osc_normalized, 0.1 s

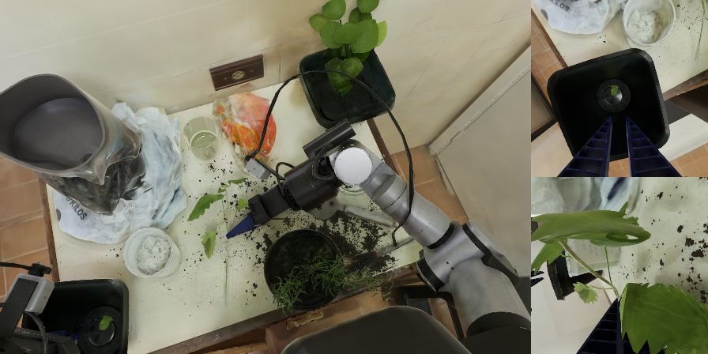R 341 55 53, -7 91 -40, 10 -40 -91, 2. L 238 332 195, 24 -13 -96, -47 -88 0, 20. Camera 179 33 840, 31 -10 -95, -31 -95 0

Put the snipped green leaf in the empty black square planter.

[-0.036, 0.007, -0.024, 0.012, 0.046, 0.022, 0.99, 0.000, 0.000, 0.000, 0.000, 0.000, 0.000, 0.60]
